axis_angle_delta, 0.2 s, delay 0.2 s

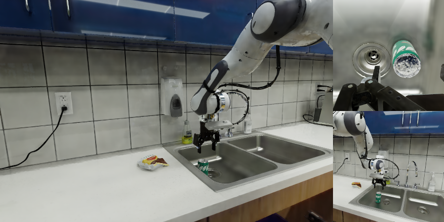R 657 -58 34, 1 1 -100, 0 100 1, 88. Camera -46 459 373, 91 -38 -13, -39 -92 -3

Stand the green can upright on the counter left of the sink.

position: 0.7 -0.6 0.0; rotation: -0.52 0.67 0.53 1.2
